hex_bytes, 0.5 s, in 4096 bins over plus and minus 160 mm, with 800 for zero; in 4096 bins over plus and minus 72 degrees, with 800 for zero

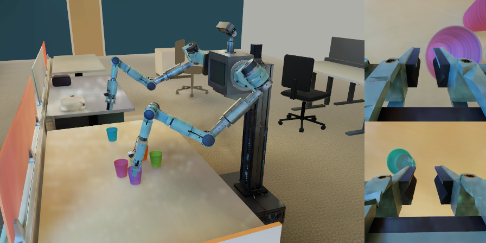R -506 680 2128, -16 96 -23, -59 10 80, 25. L -241 797 1442, -27 96 8, -9 -11 99, 17. Base. Head 0 51. Camera 884, 0 34 94, 100 0 0

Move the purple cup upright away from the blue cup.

800800800800800800A6A805801800800800800FFF800800800800800
